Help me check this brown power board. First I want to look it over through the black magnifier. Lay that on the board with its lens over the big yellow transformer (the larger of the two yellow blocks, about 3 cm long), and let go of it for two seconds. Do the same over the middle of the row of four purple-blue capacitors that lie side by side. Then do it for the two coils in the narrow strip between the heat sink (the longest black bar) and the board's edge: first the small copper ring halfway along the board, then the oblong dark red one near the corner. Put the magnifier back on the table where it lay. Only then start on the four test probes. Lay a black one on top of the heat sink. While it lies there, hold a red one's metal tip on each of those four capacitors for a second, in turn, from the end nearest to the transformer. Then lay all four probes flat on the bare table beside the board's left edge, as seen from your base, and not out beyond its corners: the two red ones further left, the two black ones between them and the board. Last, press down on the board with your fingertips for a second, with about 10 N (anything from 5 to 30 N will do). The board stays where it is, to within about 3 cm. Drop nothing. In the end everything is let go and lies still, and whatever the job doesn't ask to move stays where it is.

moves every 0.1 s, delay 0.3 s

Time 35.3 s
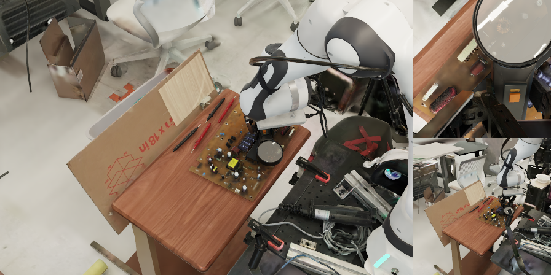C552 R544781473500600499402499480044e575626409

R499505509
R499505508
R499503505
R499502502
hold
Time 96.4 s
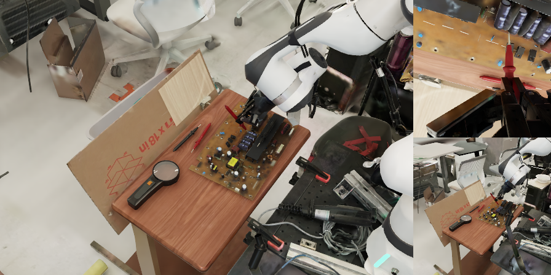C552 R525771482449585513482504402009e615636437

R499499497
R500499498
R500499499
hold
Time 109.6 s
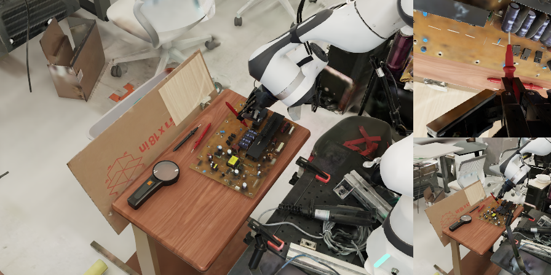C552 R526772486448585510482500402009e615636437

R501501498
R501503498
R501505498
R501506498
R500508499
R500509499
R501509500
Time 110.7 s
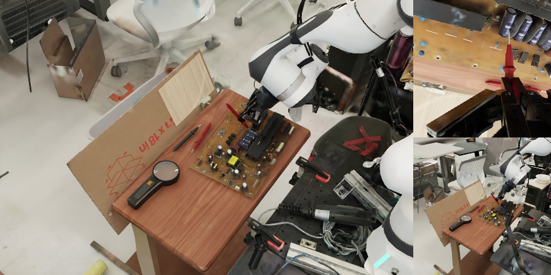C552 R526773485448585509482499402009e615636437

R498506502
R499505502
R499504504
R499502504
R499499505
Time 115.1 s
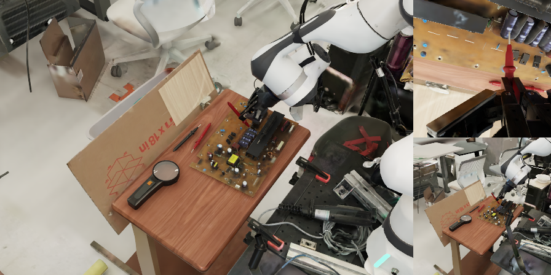C552 R527773487447584509482500402009e616637438

R501498500
hold
hold
hold
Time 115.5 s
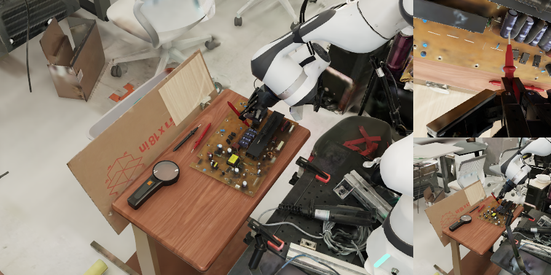C552 R527773487447584509482499402009e616636437

hold
hold
hold
hold
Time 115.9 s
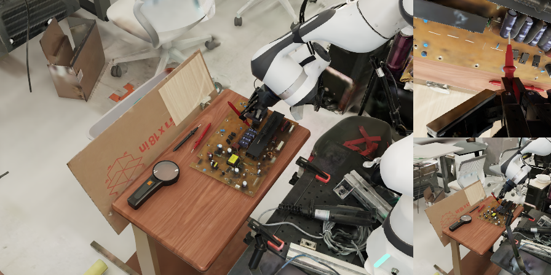C552 R528773487448585510482500402009e616636437

R499501500
R499502501
R500503501
R500504501
R500504501
R499505501
R499505500
R499505500
R499504500
R498504501
R498504501
R498504501
R498504501
R499503502
R499502503
R499502503
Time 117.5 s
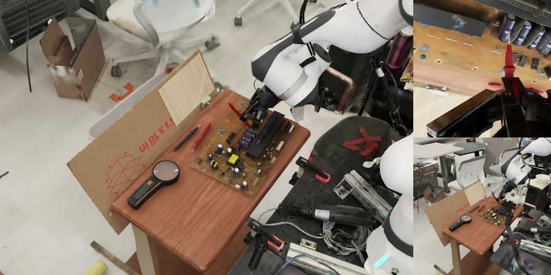C552 R528774486448585509482499402009e616636437

R499502503
R500502503
R500501503
R501501502
R501500502
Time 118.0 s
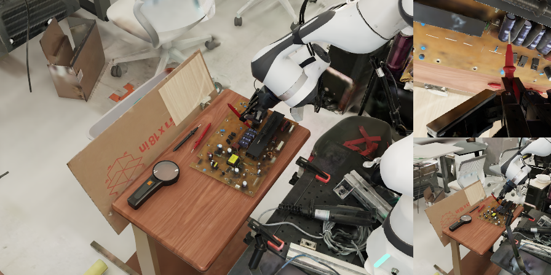C552 R528774486448585509482499402009e616637438

R502500502
R502500502
R502500502
R502500502
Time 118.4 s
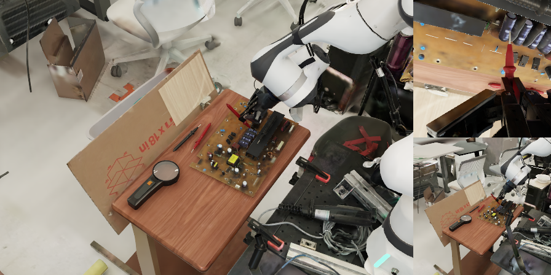C552 R527774486448585509482499402009e616637438

R502500501
hold
hold
R498498498
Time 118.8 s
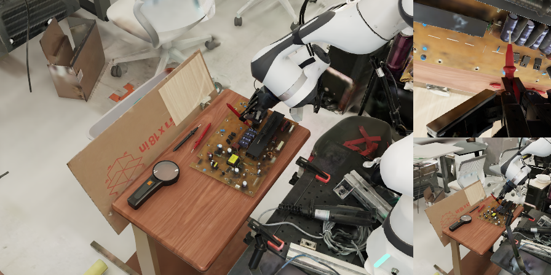C552 R528774487448585510481500402009e616638438

R497497498
R497497498
R497497498
R497490498
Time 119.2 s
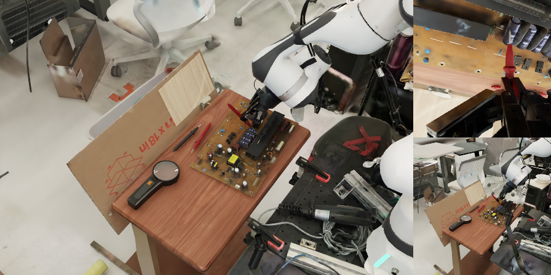C552 R528775487448585510481500402009e617638439

R497483498
R497470496499500499492
R498458493499501498492
R494465479497503493492
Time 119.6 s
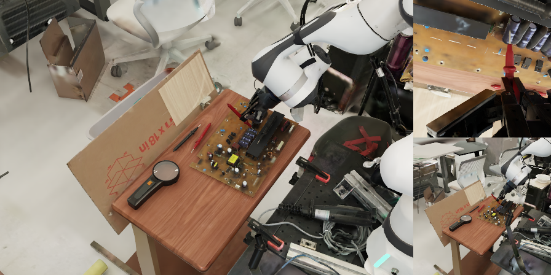C552 R528774487448585510482500402009e616637438

R490476463496505488492
R489487454496506485492
R487493450496508483492
R488494450496509484492
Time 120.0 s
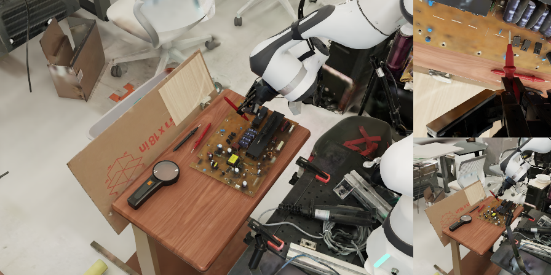C552 R525767487448585510482501402009e612632433

R489494452495509484492
R496493464496507488492
R497494465496508488492
R497497463495508487492
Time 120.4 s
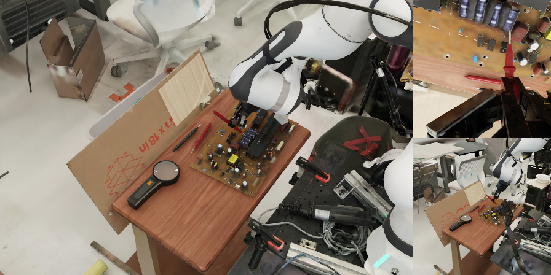C552 R518768473463592509478501403009e592624420

R495500459494509485492
R496499465495508489492
R493499464495508489492
R493500463494509488492
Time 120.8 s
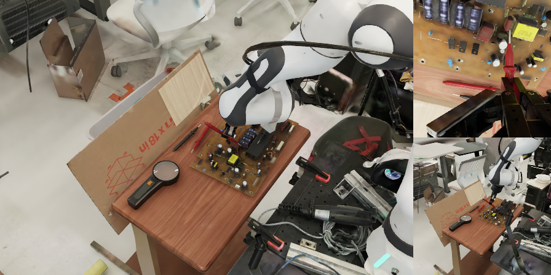C552 R513768463476597508473501404009e580621407

R490501461494509486492
R491500470495508489492
R488501470495508489492
R488504469494508487492
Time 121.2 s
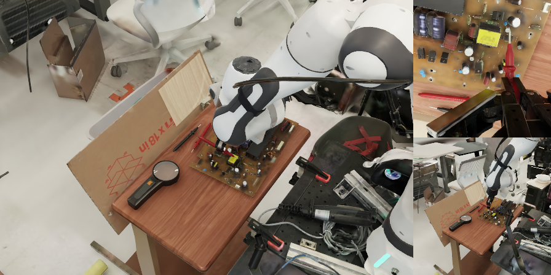C552 R509769451488599505468501405009e573620397

R485506466494509485492
R487507475496507488492
R485508474496507488492
R486509472495508486492
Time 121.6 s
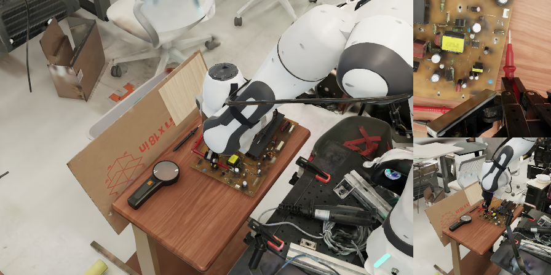C552 R505769440499600499463499407009e570620391

R484509467494509484492
R486507476496507488492
R484510474496507488492
R484512470495507487492
